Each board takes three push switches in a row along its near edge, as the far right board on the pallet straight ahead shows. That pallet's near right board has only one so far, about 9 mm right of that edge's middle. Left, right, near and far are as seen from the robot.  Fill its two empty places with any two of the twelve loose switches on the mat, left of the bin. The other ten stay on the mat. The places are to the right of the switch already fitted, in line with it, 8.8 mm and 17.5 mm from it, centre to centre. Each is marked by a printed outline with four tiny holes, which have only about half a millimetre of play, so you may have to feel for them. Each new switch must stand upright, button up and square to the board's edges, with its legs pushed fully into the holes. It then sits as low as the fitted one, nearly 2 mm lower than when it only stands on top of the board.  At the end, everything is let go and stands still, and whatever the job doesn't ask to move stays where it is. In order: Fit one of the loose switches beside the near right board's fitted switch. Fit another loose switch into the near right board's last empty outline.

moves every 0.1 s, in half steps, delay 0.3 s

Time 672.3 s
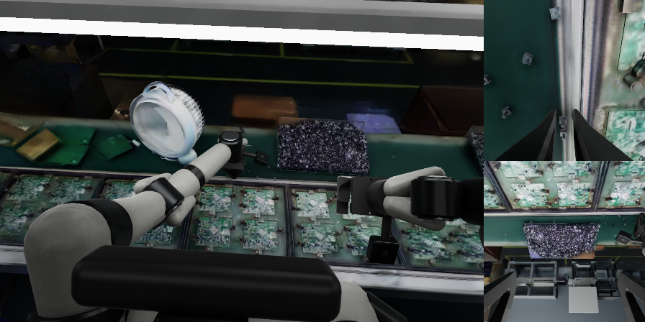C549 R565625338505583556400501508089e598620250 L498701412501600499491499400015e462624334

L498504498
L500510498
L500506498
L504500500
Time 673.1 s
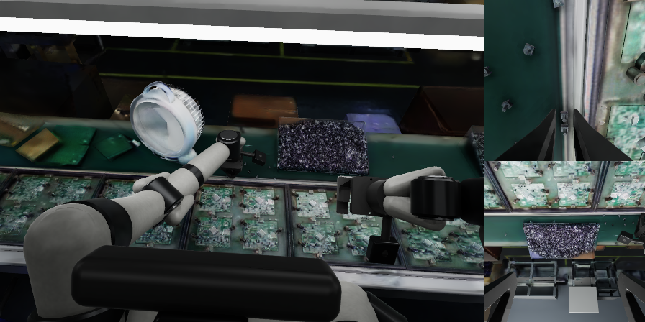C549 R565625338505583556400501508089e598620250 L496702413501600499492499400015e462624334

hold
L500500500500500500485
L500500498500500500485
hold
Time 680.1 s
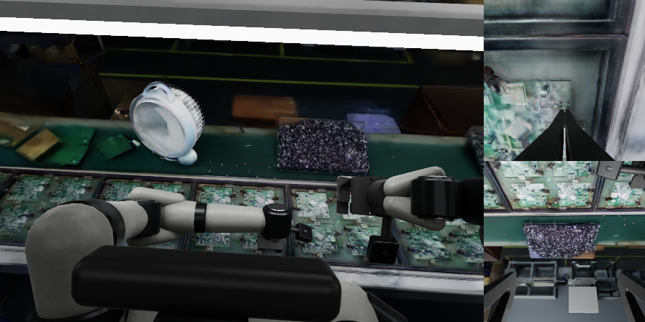C549 R565625338505583556400501508089e598620250 L523702347499600500493500400001e452629328

L504498500
L504498500
L504498500
hold
hold
L504498500
L504498502
L504498502
L504498500
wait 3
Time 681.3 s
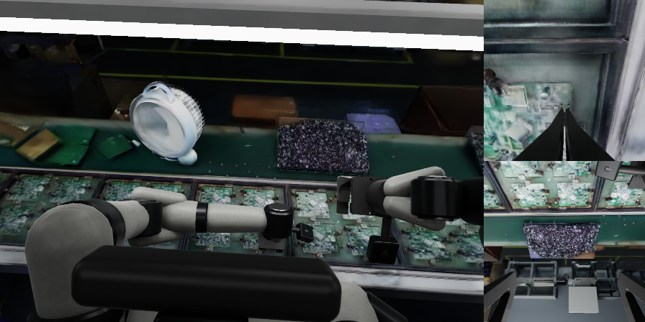C549 R565625338505583556400501508089e598620250 L523702347499600499493499400001e453629328

hold
hold
L500502500
L498504500
L498502502
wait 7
L496504502
L494504502
L496504502
L496502500
L496502500
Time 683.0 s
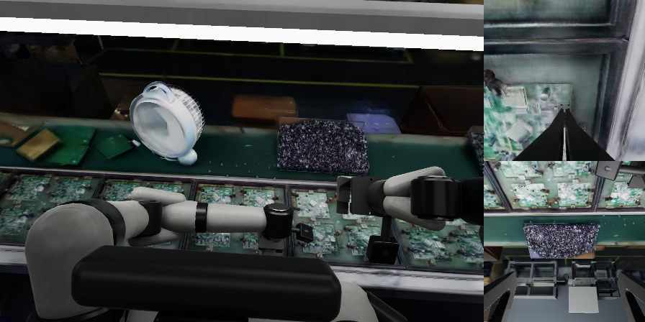C549 R565625338505583556400501508089e598620250 L523703347500600499492499400001e453629328

L496502500
L496502502
L496502500
L496502500
L496502500
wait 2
L498500502
L500498504
L500498504500498500514
L500498504502498500512
L500498504502500500509
hold
L504496504
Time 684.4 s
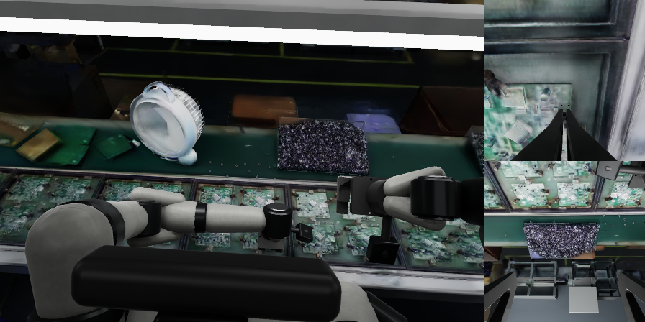C549 R565625338505583556400501508089e598620250 L523703347500600499493499400011e452629328

L506494504
L506476502500500500505
L502462502500500500505
L504468500
L504486498
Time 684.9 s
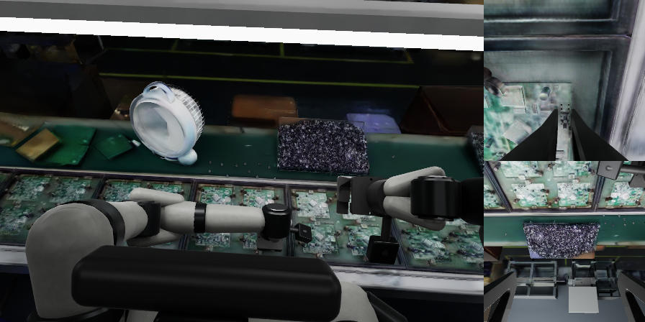C549 R565625338505583556400501508089e598620250 L522703347499600499494499400013e452628328

L500498496
L500498496
L502498496
hold
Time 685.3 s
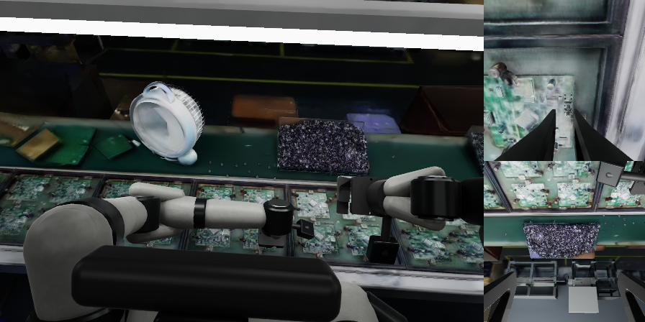C549 R565625338505583556400501508089e598620250 L523698348500600500493500400015e452626329

hold
hold
L505498510502500498500e500500500
L516494539504498494500e502500502
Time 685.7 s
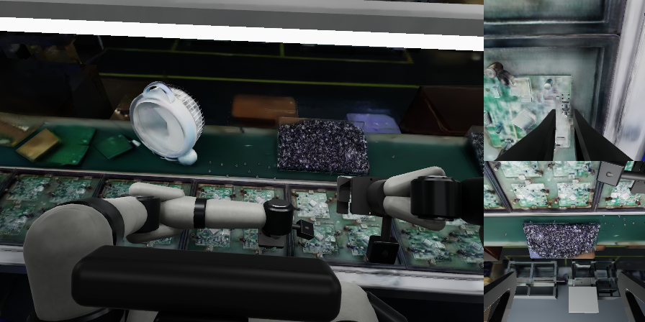C549 R565625338505583556400501508089e598620250 L523698348500600499493499400015e452626329

L527486583507496488500e504502504
L531476622513496483500e506502504
L524472643515498481500e508502506
L503474654513500485500e508502506
L473476658512500493500e508504506
L448484647508502500500e510504505
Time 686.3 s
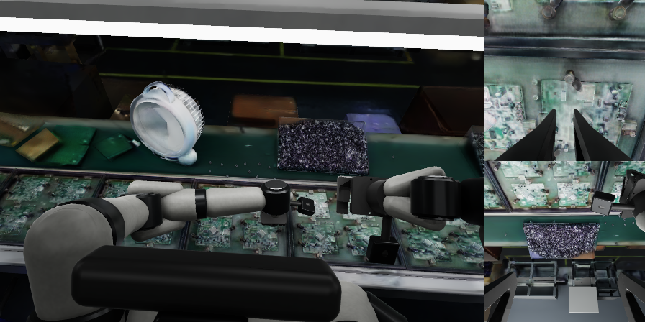C549 R565625338505583556400501508089e598620250 L528694370511599507496507400015e453626330

L427496624500502506500e508504506
L407512597495502512500e508504504
L400522570491504515500e504506504
L402532542485506515500e504506502
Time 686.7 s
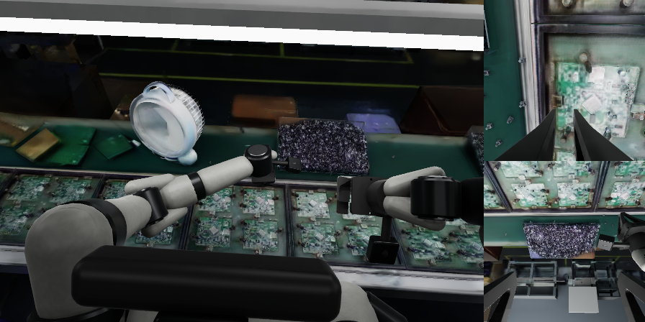C549 R565625338505583556400501508089e598620250 L518689402513598512496513401015e454626332

L413534521483504515500e504504502
L434528506487504513500e504504502
L468518498492504506500e502504500
L490508499e502502500
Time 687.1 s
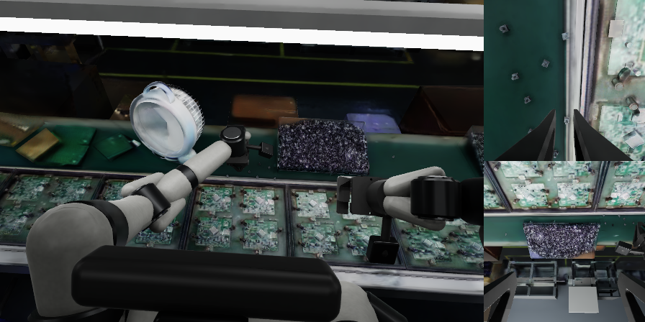C549 R565625338505583556400501508089e598620250 L497693413503600503494504400015e455627332

L496504500
hold
hold
hold
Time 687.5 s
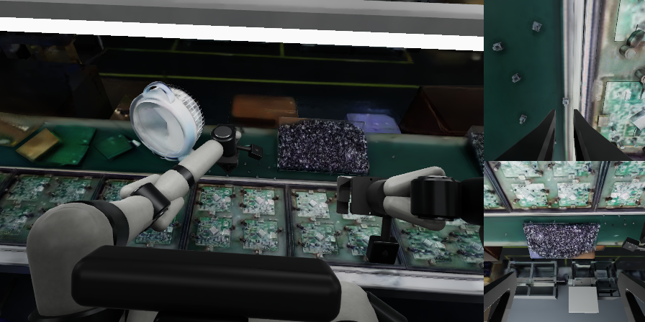C549 R565625338505583556400501508089e598620250 L493695413501600500493500400015e455627332

L502510500
L502514502
L502514504
L502512506
L504506506e506484508
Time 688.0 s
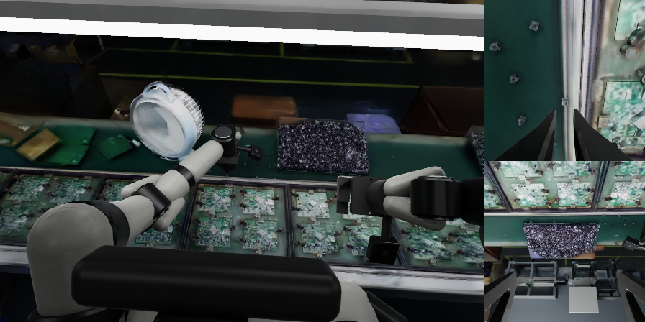C549 R565625338505583556400501508089e598620250 L493697413500600499492499400015e456627332

L502506504e506482508
L500508504
L499502512
L504502506
